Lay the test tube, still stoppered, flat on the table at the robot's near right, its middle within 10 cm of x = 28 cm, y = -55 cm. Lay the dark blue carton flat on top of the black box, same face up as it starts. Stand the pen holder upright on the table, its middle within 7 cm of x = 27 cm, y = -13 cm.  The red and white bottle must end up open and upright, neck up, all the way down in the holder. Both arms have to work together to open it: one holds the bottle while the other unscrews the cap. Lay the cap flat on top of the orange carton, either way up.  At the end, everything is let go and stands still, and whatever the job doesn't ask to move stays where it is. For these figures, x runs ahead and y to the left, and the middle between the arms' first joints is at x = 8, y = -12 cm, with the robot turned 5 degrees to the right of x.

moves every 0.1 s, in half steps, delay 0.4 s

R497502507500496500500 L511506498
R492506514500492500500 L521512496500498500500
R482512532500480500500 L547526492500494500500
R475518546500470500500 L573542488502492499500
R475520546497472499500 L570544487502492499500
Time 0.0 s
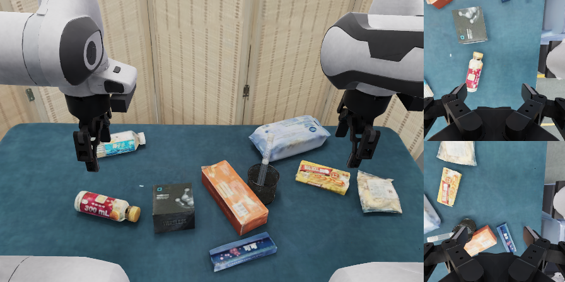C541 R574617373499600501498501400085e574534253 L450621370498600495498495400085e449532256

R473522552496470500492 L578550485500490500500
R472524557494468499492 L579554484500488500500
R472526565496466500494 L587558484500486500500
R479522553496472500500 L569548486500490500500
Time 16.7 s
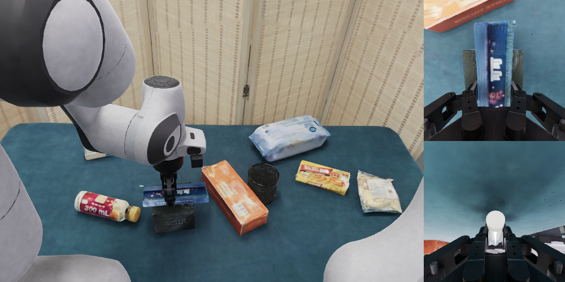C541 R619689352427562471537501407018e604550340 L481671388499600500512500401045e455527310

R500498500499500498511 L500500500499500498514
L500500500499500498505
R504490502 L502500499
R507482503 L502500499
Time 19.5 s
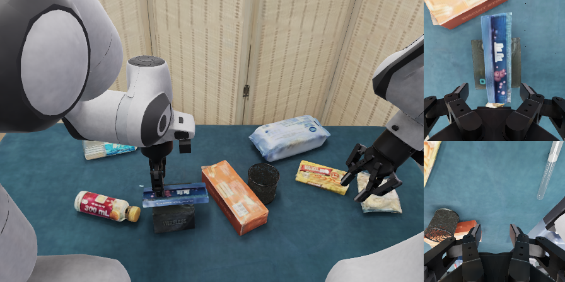C541 R589653379452586481531496405045e581526303 L475661389501600500507500400081e455526300

R442504547508506483500 L444492485499512503500
R436502556509508480500 L433494487499514503500
R450502545508506486500 L445494487499510503500
R446502550507506484500 L443496488501510502500
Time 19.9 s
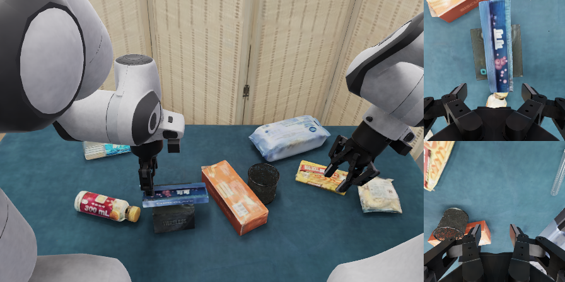C541 R581653386458589484528496404045e579526304 L469660390501600500502500400085e454525299

R448502556507506481500 L446498489502512503500
R442504566508506479500 L442502489502514503500
R456508555506502482500 L452500490502512503500
R453512557505502481500 L453504492502512503500
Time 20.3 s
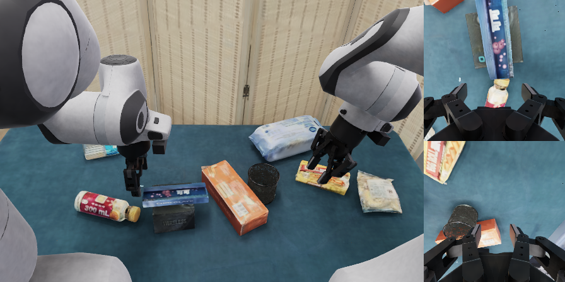C541 R571653393464593487526496403045e577526304 L462661389501600499497499400085e453525299

R453514562504502479500 L454508493503514505500
R448514572507504477500 L452514494503514505500
R460514560505502481500 L459512495503512505500
R455516563506502480500 L463520497500512504500
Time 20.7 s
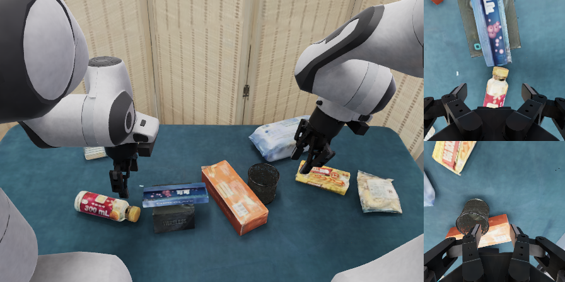C541 R562651400470595491523498403045e574526306 L456662389502600499491499400085e452525299

R452520567505504478500 L464528499500514504500
R449520569507504477500 L467534499500514504500
R448534568507504477500 L471542499500514504500
R453546562508504479500 L476544499500514504500
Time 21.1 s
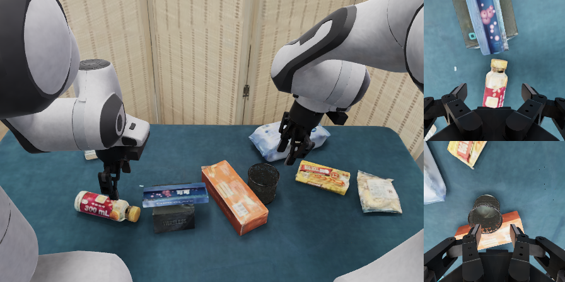C541 R554651407478597493521498402045e572527310 L450663388502600499486500401085e451525299

R466552552506504480500 L483540499500512504500
R482556539506502482500 L486534499500510504500
R494552532505502485500 L488526500500508504500
R500546526507500489500 L489520502502508503500
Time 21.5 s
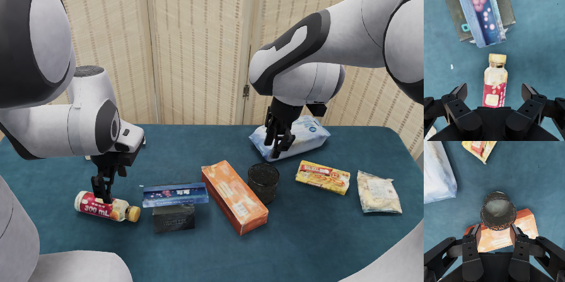C541 R546652414487599495518498402045e569529316 L447667388502600500480500402085e450526303

R502540522506500491500 L489516502502506503500
R500534519506500491500 L489514502502506503500
R501526516505500492500 L490512499
R501526516505500492500 L490512499
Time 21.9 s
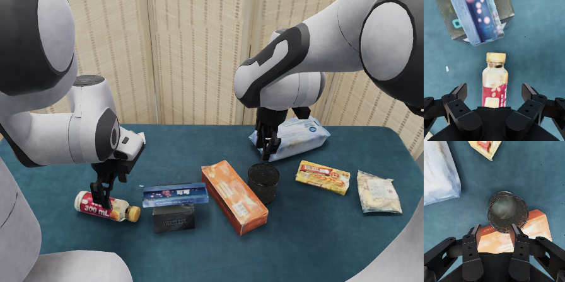C541 R542659417494600496516498401045e567532322 L446671388501600499476500403085e449527307

R501526516506498494500 L490514499
R501528516506498494500 L490516499500506504500
R501524516506498494500 L490514499500506504500
R501520513506498494500 L490510499
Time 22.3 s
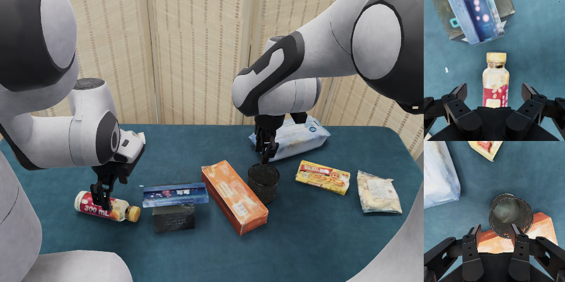C541 R542662418497600497515498401045e566533325 L446673388502600500475500403085e448527309

R501514513504498495500 L490506499
R501512513504498495500 L490504499
R504510514505498497500 L488502500
R504510514505498497500 L488502500
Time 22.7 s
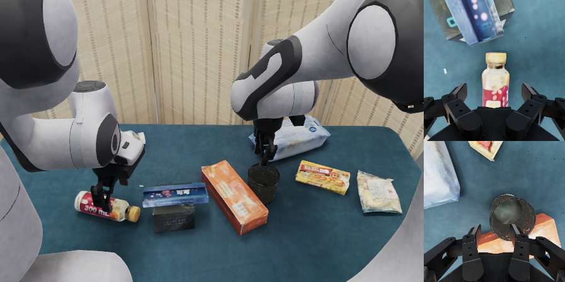C541 R542665418498600498515498401045e566533326 L446675388501600500474500404085e448527311

R503510512 L493502500
R501508509 L496502498
R499504506
hold
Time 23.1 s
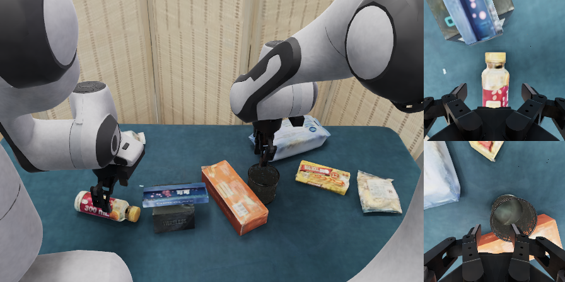C541 R542665418499600498515499401045e565534326 L446675388501600500472500404085e448527311

hold
hold
hold
hold
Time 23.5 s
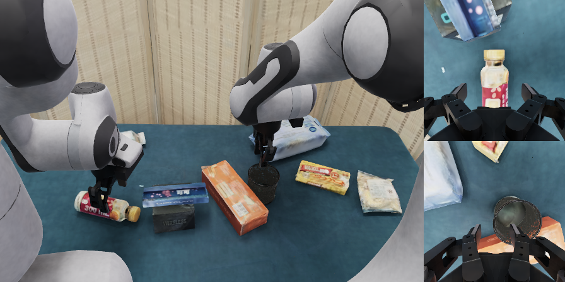C541 R542666420500600500516500401045e565534327 L445675388500600500471500404085e448527311

hold
hold
hold
hold
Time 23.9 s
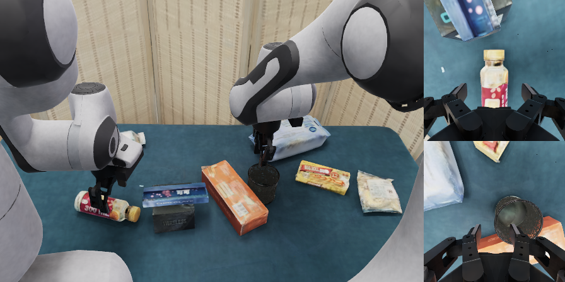C541 R542666420500600500516500401045e565534328 L445675388500600500472500404085e448527311

hold
R501504497 L501506502
R503508498 L501510502
R503518498 L501524502
R504526500 L500538500
R504538500 L499552498
R506544501 L499560498
R504538500 L497550499
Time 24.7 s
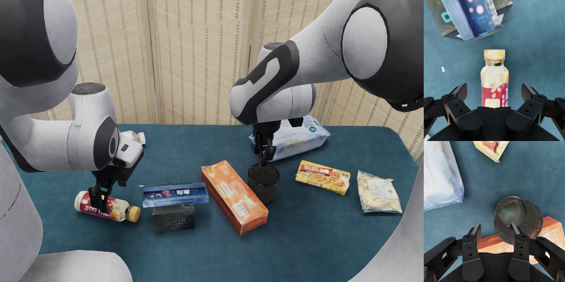C541 R542666420500600500516500401045e565535328 L445676388500600500472500404085e448528312

R504536500 L497546502
R503532501 L496538505
R503528501 L496534509
R503522501 L496526509
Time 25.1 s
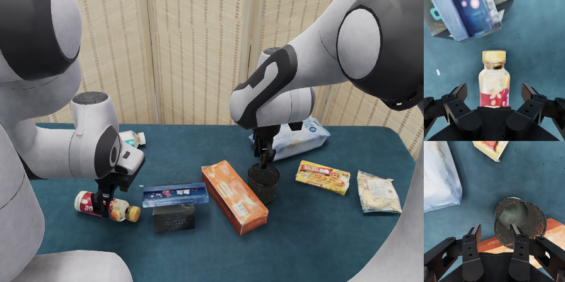C541 R543670420500600500516500401045e564536330 L445681387499600501472500404085e447529317

R503520501 L497522511
R503520501 L498522513
R503520501 L498522513
R503518501 L498520513
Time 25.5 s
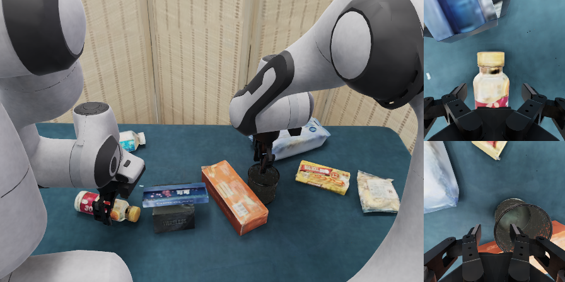C541 R543674420500600499516499401045e564537332 L445686386500600500472500404085e446531322

R503518501 L497520511
R503518501 L497520511
R503514501 L497516511
R503510501 L497512511
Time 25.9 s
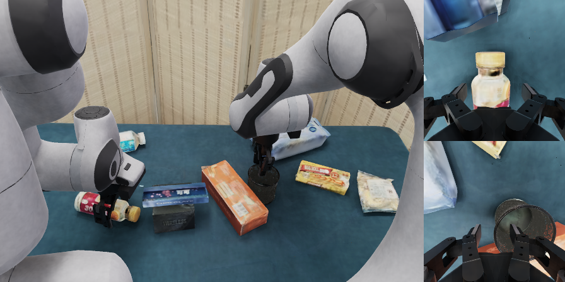C541 R543676420500600499516500401045e564538334 L445689386500600500472500404085e445533325

R503508501 L497508511
R503506501 L498504513
R503506501500500500460 L499504510500500500460
R503504501500500500460 L500502507500500500460
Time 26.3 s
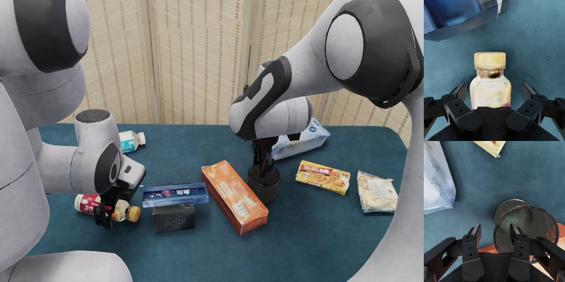C541 R543678420500600499516499401045e563539335 L445691386500600500472500404085e445534327

R503502501500500500460 L499502503499500498460
R501500502500500500467 L500500500499500498460
R500500500500500500476 L499500498500500500460
R500500500500500500485 L501496497500500500460
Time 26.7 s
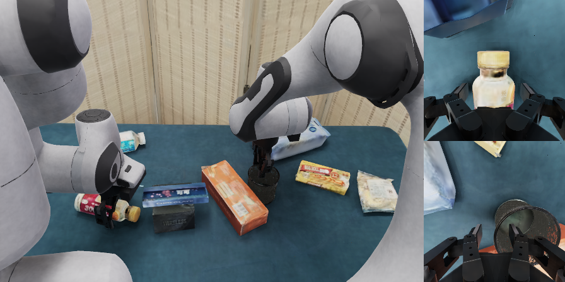C541 R543678420500600500516500401038e563539335 L445691388500600500472500404077e445534329

R500500500500500500494 L501492497500500500460
R500498500500500500495 L499490498500500500460
R500498500500500500495 L499490498500500500460
L499490498500500500460
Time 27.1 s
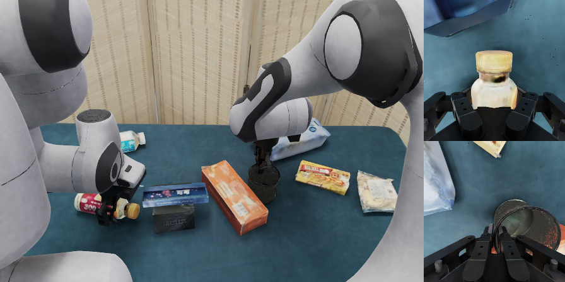C541 R543679420500600500515500401006e563539335 L445692388500600500472500404044e445535329

L499490498
L499490498
L499490498
L499490498
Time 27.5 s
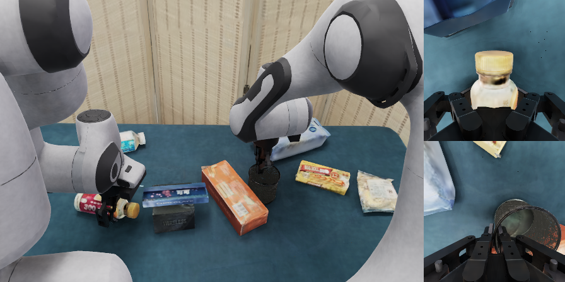C541 R543679420500600500515500401005e563539335 L445692388500600500472500404042e445535329

L499490498
R499490498 L497482499
R500482500 L496472500
R500458500 L491452501
R500434500 L488434503
R502404499 L486414504501500497490
R504382495 L484402505501500494490
R504372491 L491398505500502488490
R503368486 L497400507499502484490
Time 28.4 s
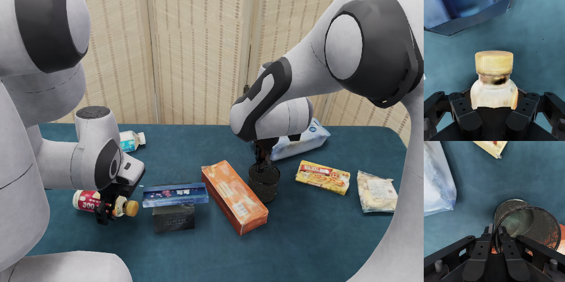C541 R543677421500600500515500401005e564538334 L444689388499600499473499404042e445533326

R494386468 L511412510497502476490
R487402452 L520424513495502470490
R475434426 L528442515495502465490
R466460403496502500495 L530456519496502463490
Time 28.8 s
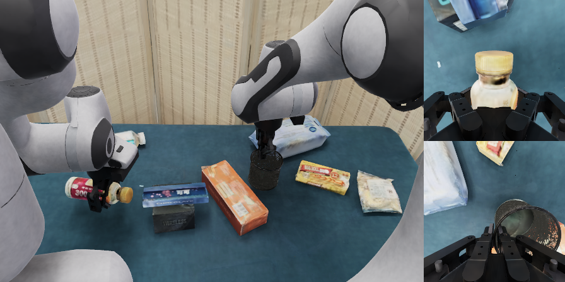C541 R543663422500600501515501401005e565534327 L442677389502600498474499403042e446529315

R466480399 L526470519495502465490
R465492390494504499495 L523474519496502467490
R464496388497506499495 L522478520496502467490
R463496387497506499495 L524478523496502467490
